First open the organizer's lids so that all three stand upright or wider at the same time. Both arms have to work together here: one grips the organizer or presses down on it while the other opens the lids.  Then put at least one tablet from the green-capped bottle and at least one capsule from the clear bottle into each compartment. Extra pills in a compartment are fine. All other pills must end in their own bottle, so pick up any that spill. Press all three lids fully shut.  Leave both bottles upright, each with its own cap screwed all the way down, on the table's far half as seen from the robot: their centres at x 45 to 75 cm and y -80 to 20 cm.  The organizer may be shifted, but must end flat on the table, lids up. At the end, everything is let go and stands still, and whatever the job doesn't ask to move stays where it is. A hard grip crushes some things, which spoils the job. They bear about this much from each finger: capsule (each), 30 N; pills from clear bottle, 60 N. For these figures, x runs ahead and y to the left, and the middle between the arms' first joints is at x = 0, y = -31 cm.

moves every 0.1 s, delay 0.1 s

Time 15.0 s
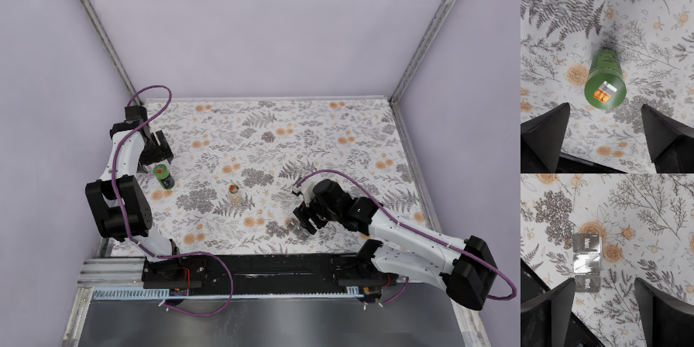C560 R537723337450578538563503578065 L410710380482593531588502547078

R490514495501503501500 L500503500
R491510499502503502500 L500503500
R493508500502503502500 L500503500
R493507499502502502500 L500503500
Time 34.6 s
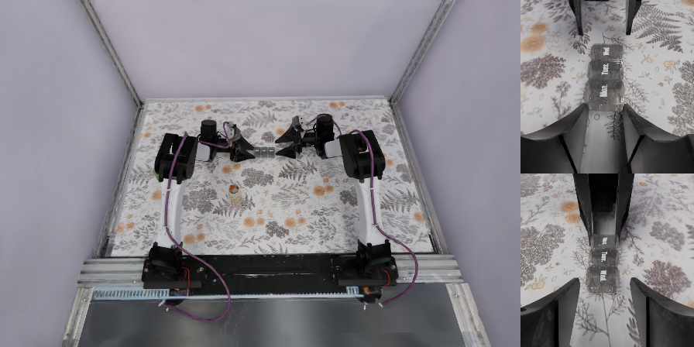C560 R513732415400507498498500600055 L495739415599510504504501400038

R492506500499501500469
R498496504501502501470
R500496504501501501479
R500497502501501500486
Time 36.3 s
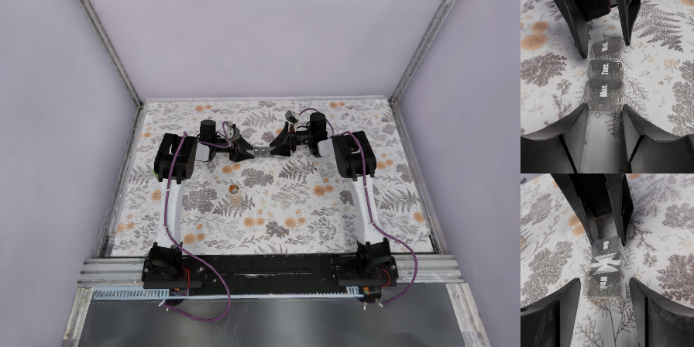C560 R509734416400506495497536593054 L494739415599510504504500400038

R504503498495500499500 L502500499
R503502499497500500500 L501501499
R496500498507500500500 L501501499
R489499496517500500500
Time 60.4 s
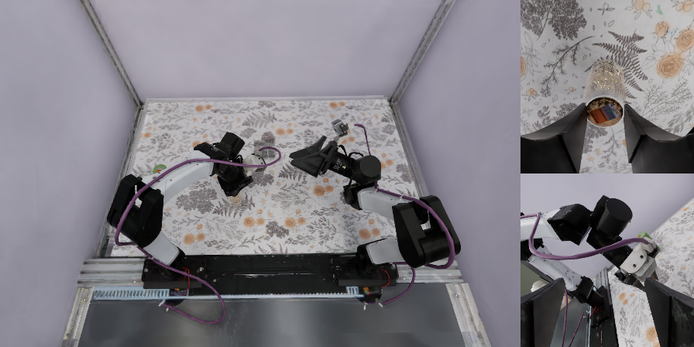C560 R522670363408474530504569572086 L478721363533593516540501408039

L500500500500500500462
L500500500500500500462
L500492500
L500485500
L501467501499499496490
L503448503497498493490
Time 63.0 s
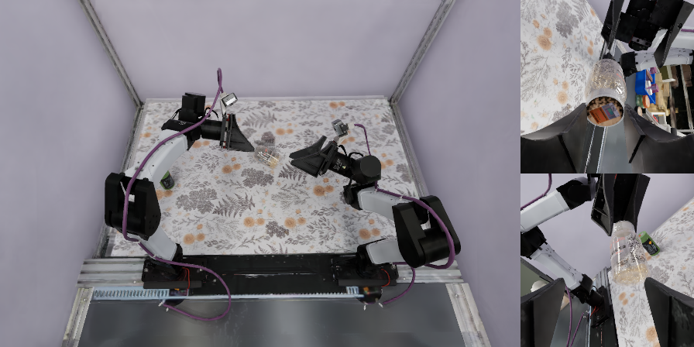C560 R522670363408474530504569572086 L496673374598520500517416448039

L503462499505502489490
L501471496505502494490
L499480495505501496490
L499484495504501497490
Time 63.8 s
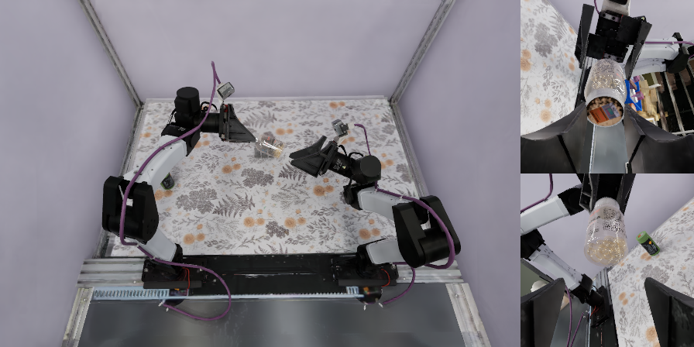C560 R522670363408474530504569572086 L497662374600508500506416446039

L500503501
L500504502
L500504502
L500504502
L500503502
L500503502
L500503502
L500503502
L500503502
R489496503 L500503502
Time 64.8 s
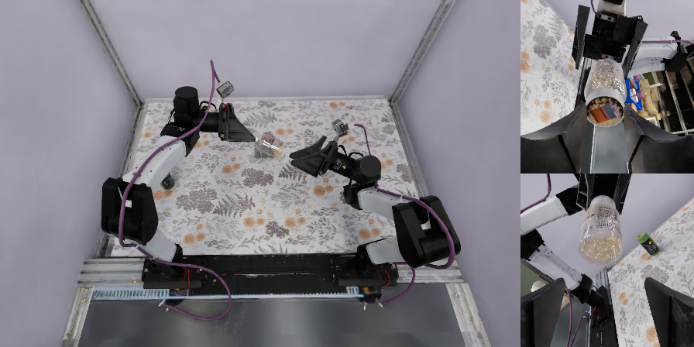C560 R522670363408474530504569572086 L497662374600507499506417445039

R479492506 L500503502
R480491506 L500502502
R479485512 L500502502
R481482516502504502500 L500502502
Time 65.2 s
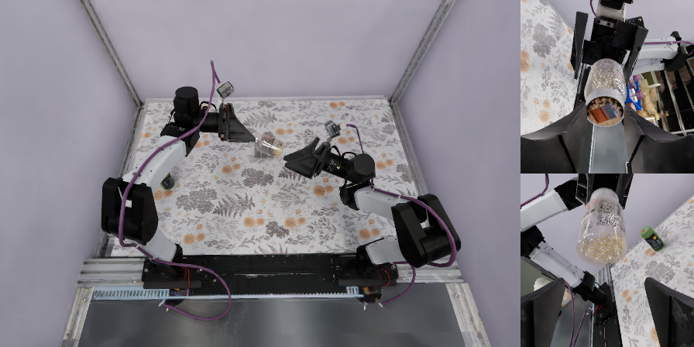C560 R517671362407476528503570571086 L497662374600507499506416446039

R479481515502503502500
R484483513502503502500
R488485512502504502500
R489485512502504502500
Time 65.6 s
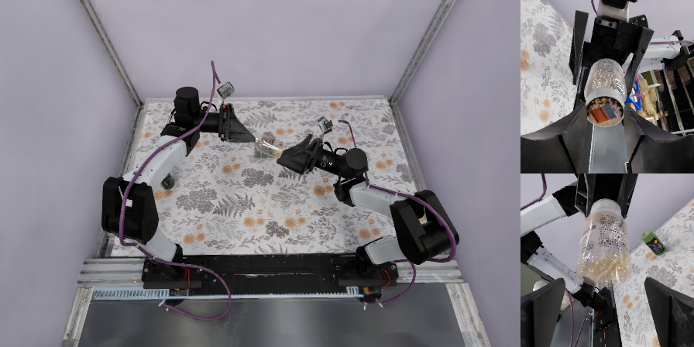C560 R512670364407477528504571571086 L497662374600508499506416446039

R488484511503503502500
R488483511503502502500
R491484510503502502500
R491484509503502503488
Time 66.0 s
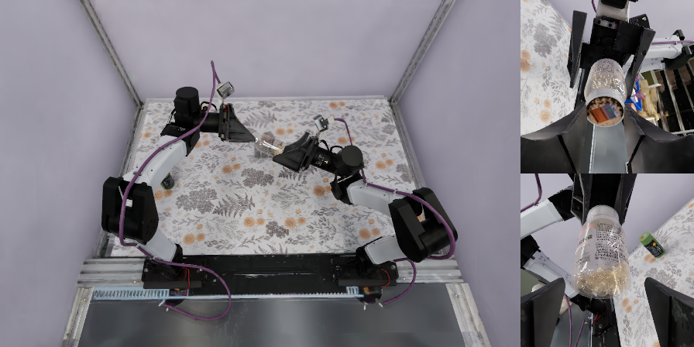C560 R509669365407477529505571570086 L497662374600508500506416446039

R491484508503502503488
R491483507504502503491
R493483506504502503500
R495483506504502503500
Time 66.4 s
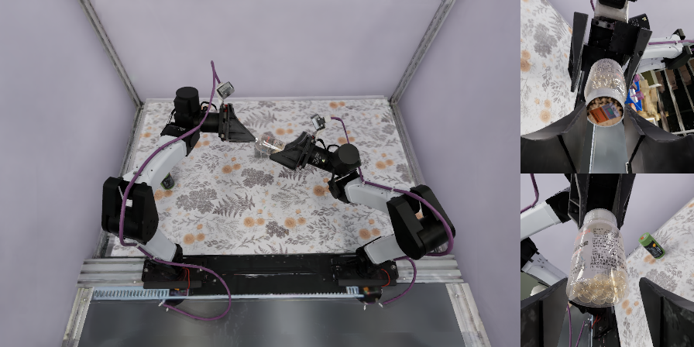C560 R507669366407478530505572570075 L497662374600508500506416446039

R496484506504502503500
R497484505504502503500
R497484505504501503500
R497484504504501503500
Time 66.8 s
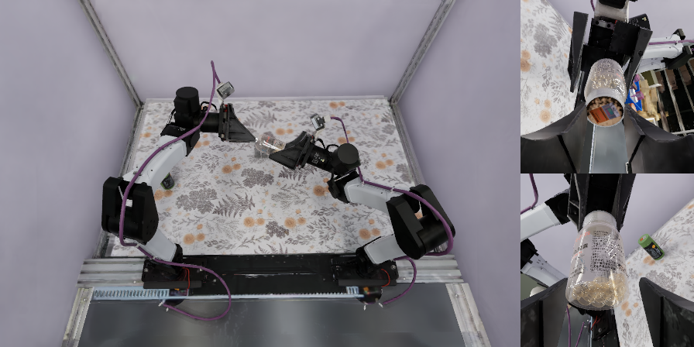C560 R507669366407477530505571570075 L497662374600508500506416446039

R497486504504501502500
R499491502
R500495501
hold
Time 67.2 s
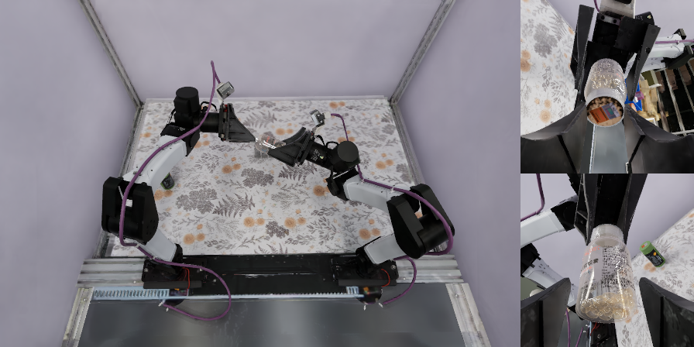C560 R506666367408475530505569572075 L497662374600508500506416446039

hold
hold
R500499499500500500460
R500499499500500500460
R500499499500500500460
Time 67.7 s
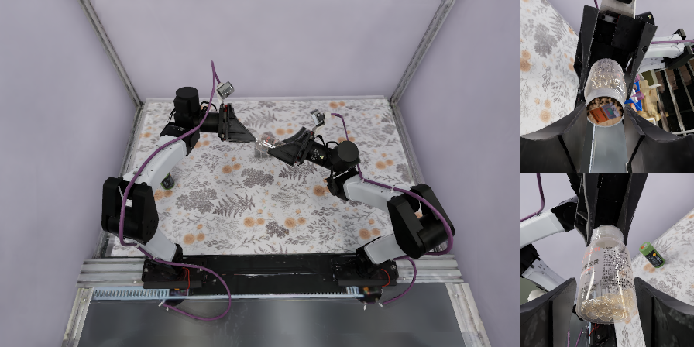C560 R506665368408475531505569572056 L497662374600507499506416446039

R500499499500500500460
R500498499500500500460
R500498499500500500460
R500499499521506493490
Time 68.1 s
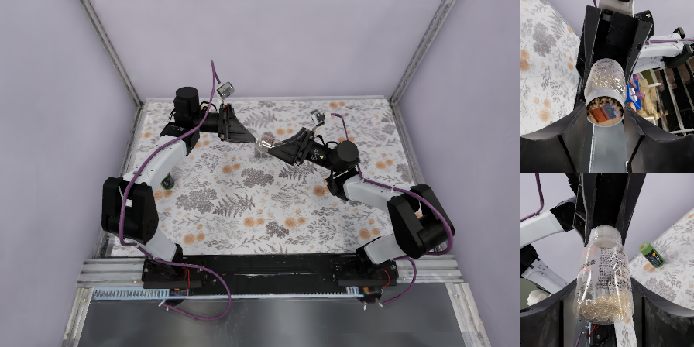C560 R506666368408475531505569572050 L497662374600507499506416446039

R500498499542512485490
R501498499561518479490
R501499499571520475490
R502499499576522474490
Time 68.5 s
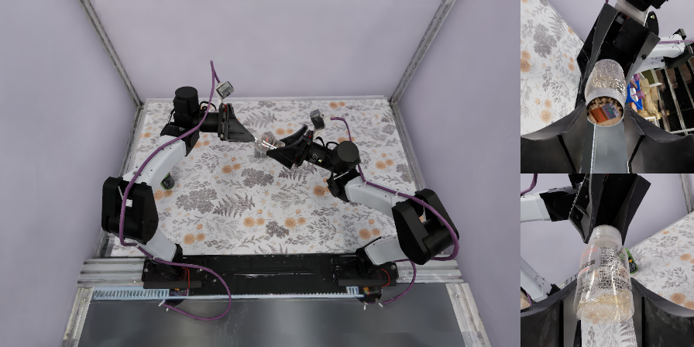C560 R506666368408476531520541589050 L496662374600507499505417445039

R503499499578522473490 L502501499
R503499498579522473490 L503501499
R504498498580522473490 L502501499
R504498498559516481490
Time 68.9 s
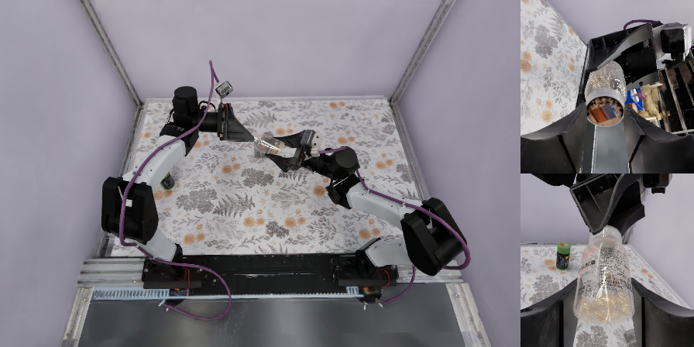C560 R506666369408477532538467586050 L496662374600507500506417445039

R504498497539510488490
R503498496521504495490
R503498495512502498490 L501500498
R502497494508500500490 L501500497
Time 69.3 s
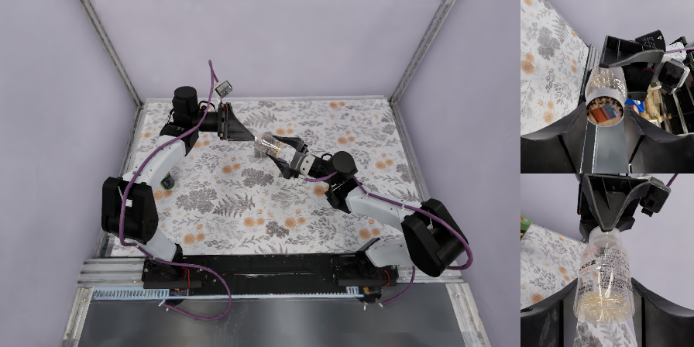C560 R506666370408478533539433564050 L496662375600507502507417445039

R502497494506500501490 L501500497
R502497494504499502490 L501500497
R501497494502499502490 L500499498
R500496495
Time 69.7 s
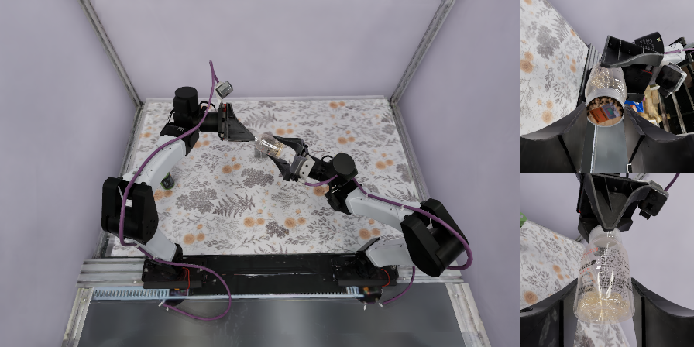C560 R507666370408477533539430560050 L496663375600508501507416446039

R500496496
R500496497
R500496498
R500496498
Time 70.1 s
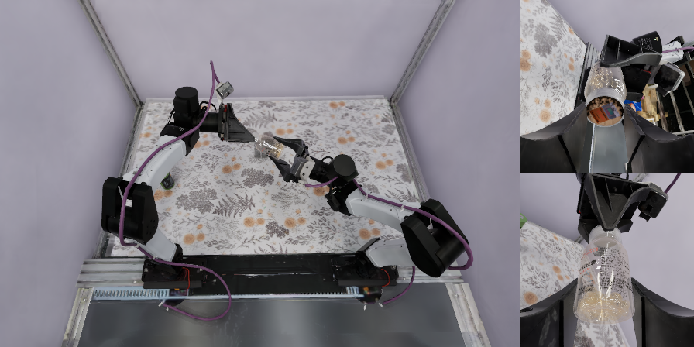C560 R507666369408476532539430560050 L496662374600508500506416446039

R500497498
R500497499
R500497499
R500497500
R500497500
R500497500
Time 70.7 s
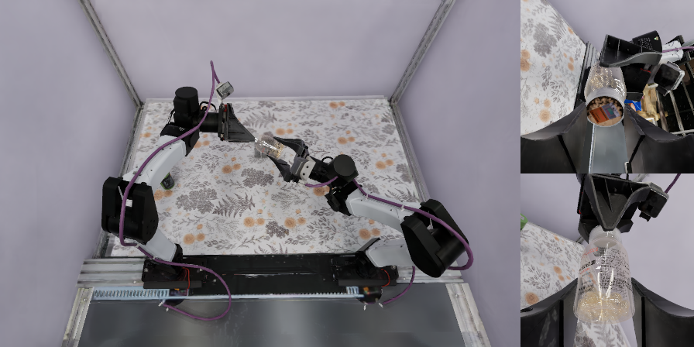C560 R507666369408476532539430560050 L497662374600507499506416446039

R501497500
R500497500
R500497500
R504498499
R508499498
R513501496
R517504494
R521506492 L494508509504499503490
R524507492 L488514518508499505490
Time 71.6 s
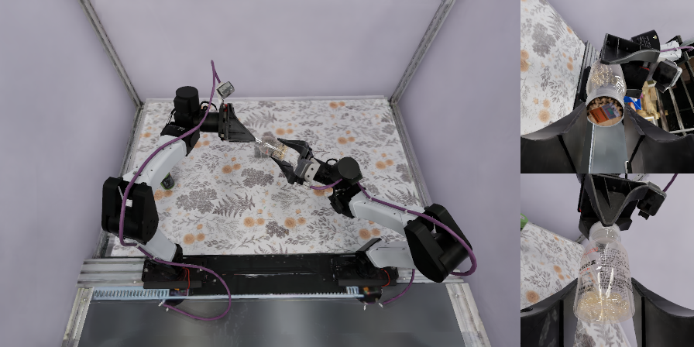C560 R510664367409474531540430558050 L497662374600508499506416446039

R519530504496501497490 L485523527512500508490
R511553518490501494490 L484531531514501510490
R503559522487501493490 L488529521511502508490
R499562526482507493490 L490533518511503509490
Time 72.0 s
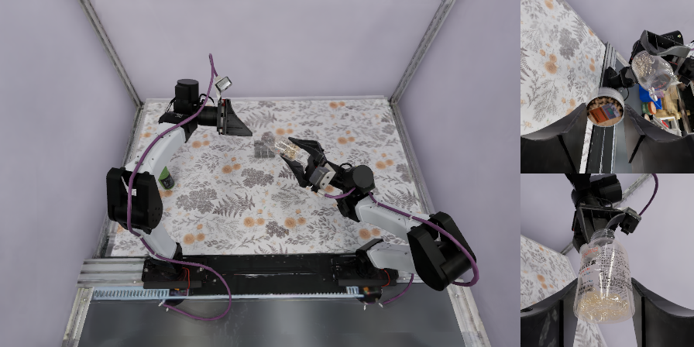C560 R516662365410467528543426552050 L494667383599515503513424437039

R499556525482514494490 L490534517512503509490
R500549524483515495490 L491524517512503507490
R501556531481520494490 L491527519513503507490
R503563537479524493490 L491529521514503508490
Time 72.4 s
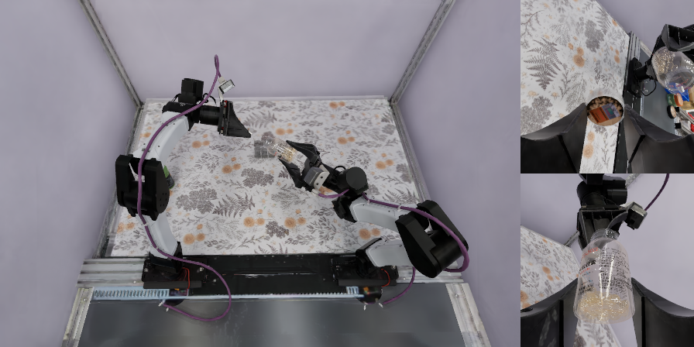C560 R515668368411468534546429553050 L492677390597525503519432429039

R504560534480522492490 L493522518512502506490
R505563534480523492490 L492525522513502507490
R508565535480525491490 L491528523514502508490
R507563531481522491490 L493521522512502506490
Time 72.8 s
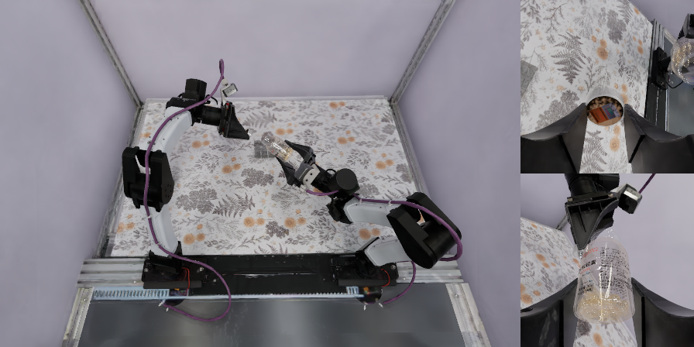C560 R514674374418471549555434552050 L490686396594533505524442422039

R507564531481524490490 L493525524513502507490
R508561532482525491490 L493527525514502507490
R507555527484522491490 L494520522512502505490
R507555529484523491490 L494523525513502506490
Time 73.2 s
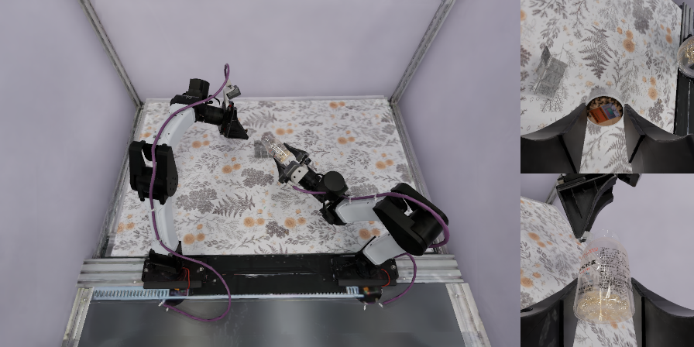C560 R514685379427479565562439550050 L489694403591540507527454415039

R508549531485525492490 L494525528515502507490
R506542528487521493490 L495519524513502506490
R506548528486522492490 L495523527514502506490
R508551527485524492490 L496524530516502507490
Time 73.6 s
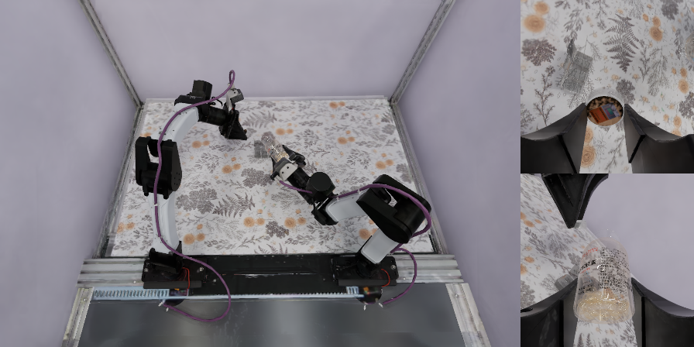C560 R513693384438486577569442544050 L487703409587547510529466411039

R506548523486521493490 L497518527515502505490
R506552523484522492490 L498521530516502506490
R509555523483523492490 L499523532518503506490
R508550520484520492490 L501516529516503504490
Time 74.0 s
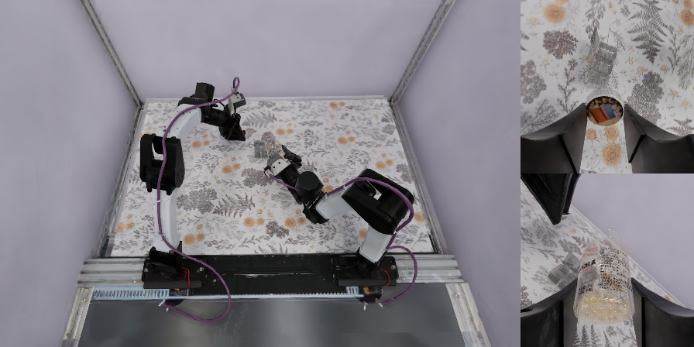C560 R513699390452491587576445536050 L485711416583554515531478408039

R508558519484519491490 L501520530516503505490
R509560517484518490490 L501519530516503505490
R507558517485517490490 L501515530516503505490
R507556514487512490490 L500514528513502503490
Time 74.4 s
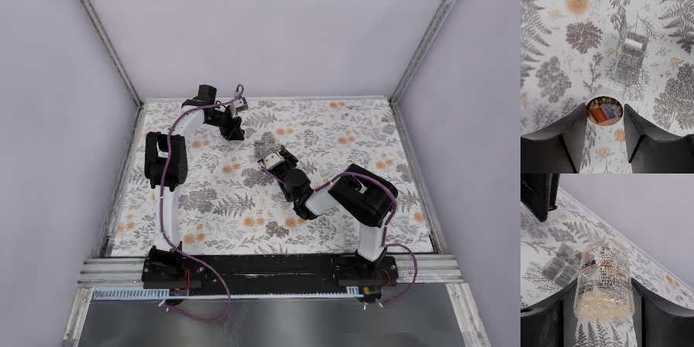C560 R513706395465497594581448528050 L483720423579558520531491405039

R509550510489509490490 L500510525510502501490
R509546508491506491490 L500507523508501499490
R509541508492505492490 L501504519506501498490
R508534508493505493490 L502502515505501497490
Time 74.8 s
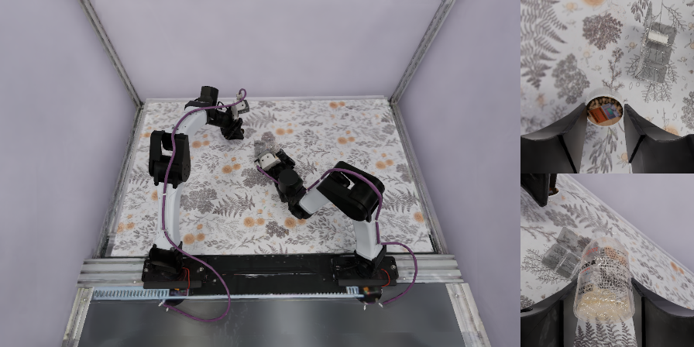C560 R512714397470503595581447527050 L483725428576561522530498405039

R507530507494504493490 L502500514504501497490
R507530507494504493490 L502500514504501497490
R508532507494504493490 L501500514504501497490
R508534507493504493490 L500502512503501497490
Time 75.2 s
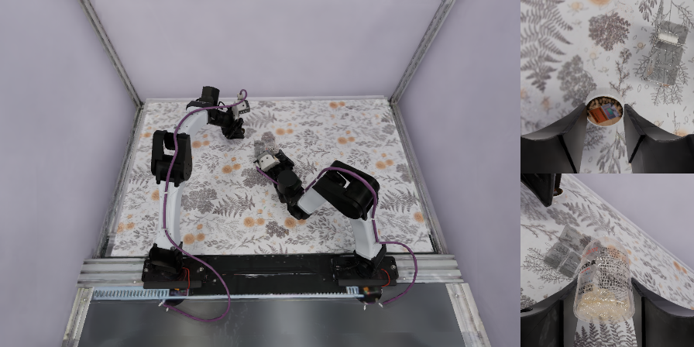C560 R512716397470503595581448527050 L483727431576560523529500404039

R508533506493504492490 L499502511502501497490
R508530506493504493490 L499500510502500496490
R508528505494504493490 L499498507502500496490
R509527505494504493490 L499496505501500496490
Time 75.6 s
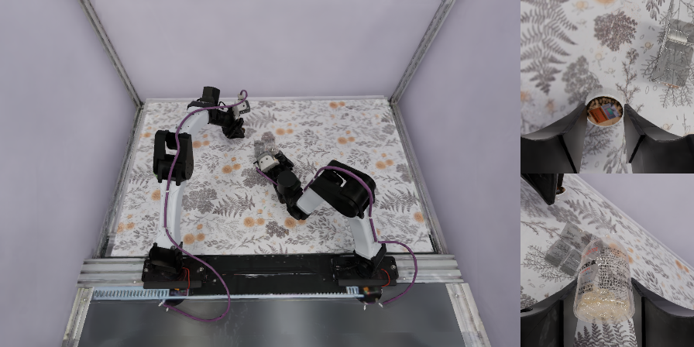C560 R512717398470503595581448527050 L483729433576560523529501404039

R509527505493504492490 L500495504501500496490
R509528505493504492490 L500495504501501496490
R509528505493504492490 L501495504501501496490
R509527504493503492490 L501495504501501496490
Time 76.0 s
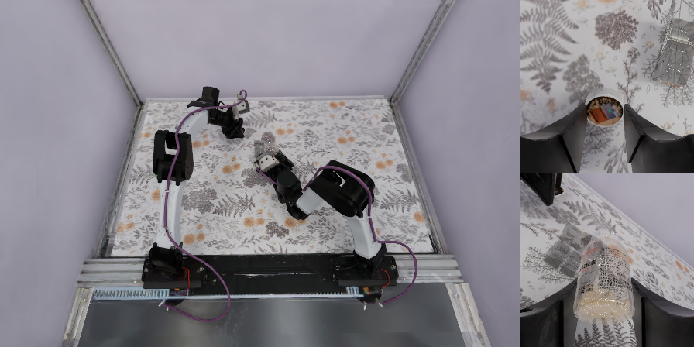C560 R512718399471502596581448526050 L482729433576560524529501404039

R508523501493503493490 L502496502501501497490
R505514499495502495490 L504497501501501497490
R502508499497501497490 L504497500
R500503499 L503498499
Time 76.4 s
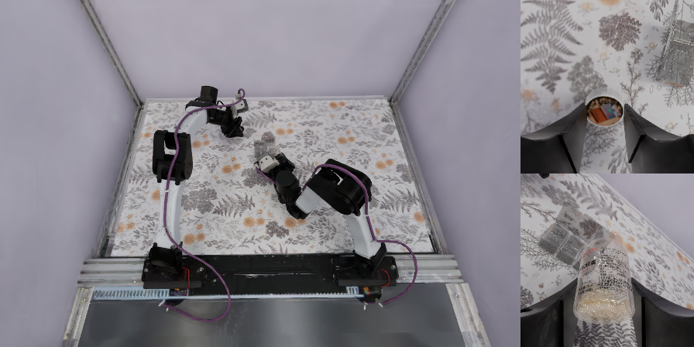C560 R514724399474509596579445526050 L482728434578558524529501404039

L502500499
L501501498
R498498500 L500501498
R499498500 L500501498
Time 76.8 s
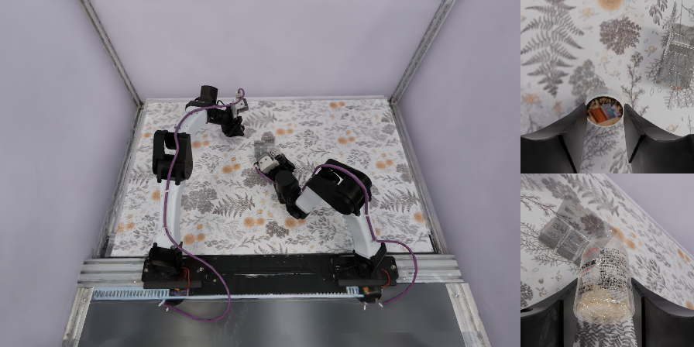C560 R515725399475511596578444527050 L483728434578557524528502404039

R499497500 L500501498
L500501498
L500502498
L500501498
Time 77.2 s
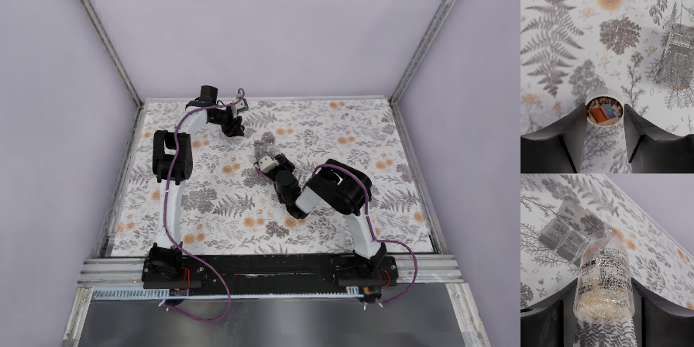C560 R514725399475511596578444527050 L483728434578557524528502404039

L500501498
L500501498
L500501498
R499497501496500500490 L500502498
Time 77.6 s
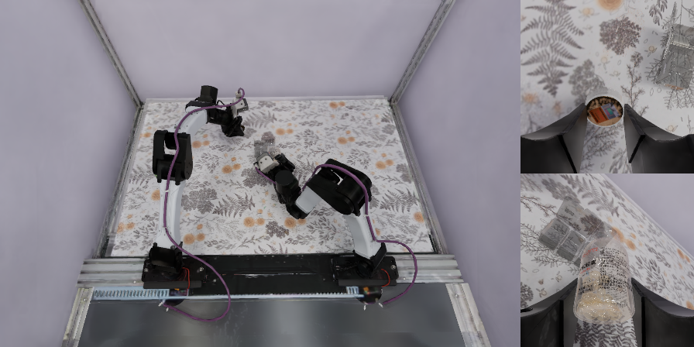C560 R514725399475511596578444527050 L483728434578557524529501404039

R499495502490500499490
R498493503486499498490
R497487504484499498490
R498490504482499498490
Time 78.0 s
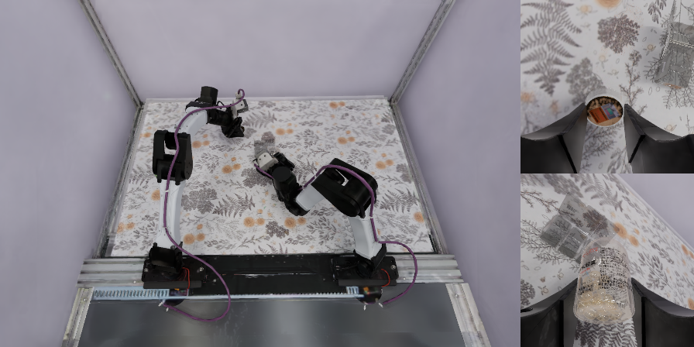C560 R514723400476517595578445530050 L482728434578557524529501404039

R498499502479498496490
R500512498482497495490 L500498501
R501519495487497495490
R502520493491497496490
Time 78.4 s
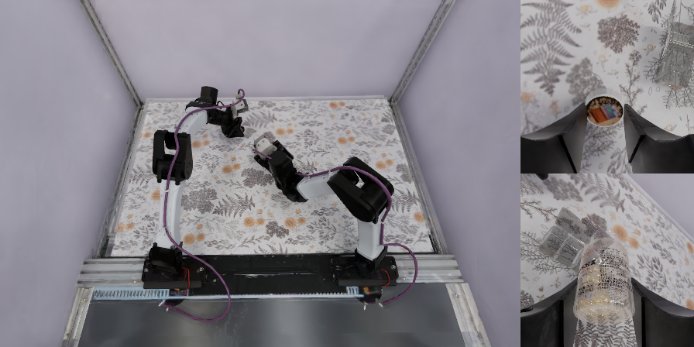C560 R513719402476530593578450536050 L482728434578557524529501404039

R501517494494498497490
R500516496496498498490
R500517496497498499490
R500516497494507517490
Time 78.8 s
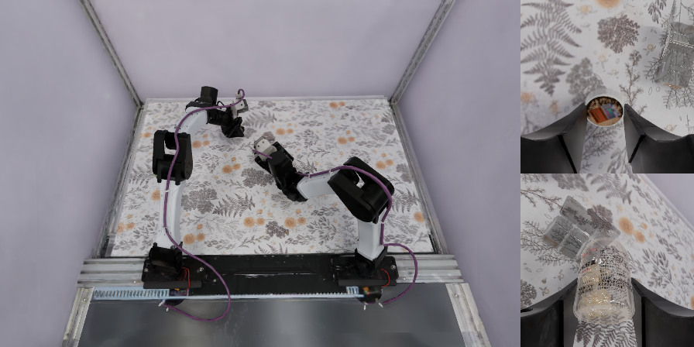C560 R513722402476533591578450538050 L482728434578557524529501404039

R501515497492517535490
R501512497490525550490
R504510498490530558490
R506510498489533562490
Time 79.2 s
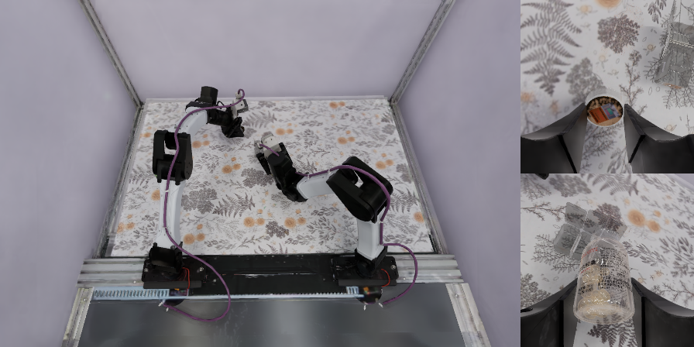C560 R512723401479533592593478529050 L482728434578557524529501404039

R507510498489535564490
R508510497489536565490
R509512496488536564490
R510513495490527545490
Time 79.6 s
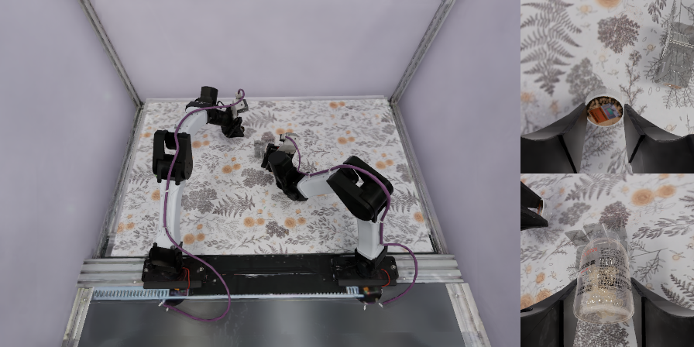C560 R510723402488531594592540499050 L482728434578557524529501404039

R511513495492518527490
R512512495494510512490
R511511496496506504490
R511511496497504500490
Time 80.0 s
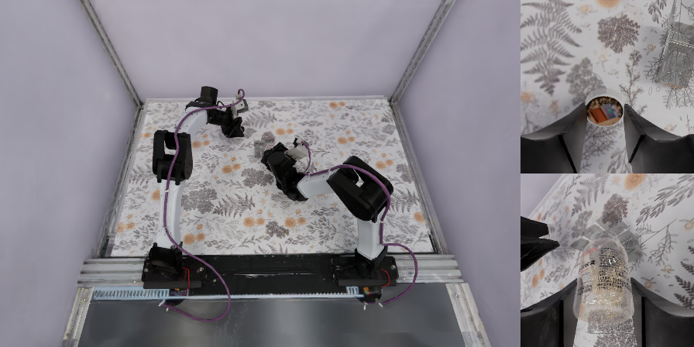C560 R510723401493534594572566481050 L482728434578557524529501404039

R511510495497503497490
R510510495497502496490
R509509496497501496490
R506505497498500497490
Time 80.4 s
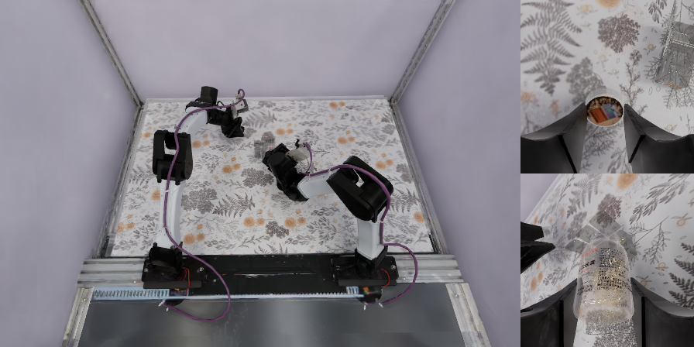C560 R511725401495536593572566478049 L482728434578558524529501404039

R503501499
hold
R498497500
R498496500
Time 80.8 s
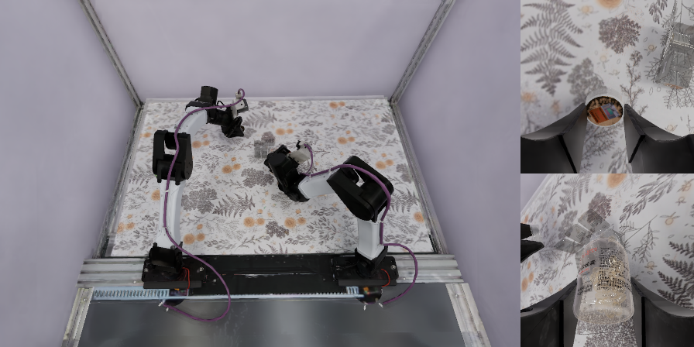C560 R513727400497538592573564476049 L482728434578557524529501404039

R498496500
R498496500
R498497500
R498497500
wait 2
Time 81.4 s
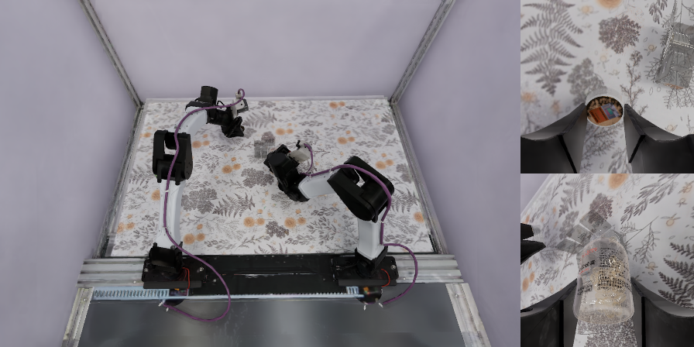C560 R513726400497538593573564477049 L482728434578557524529501404039

hold
R499499501498500500490
R498498501501489480490
R497498501504478461490
R495496502508467444490
R493494503510461437490
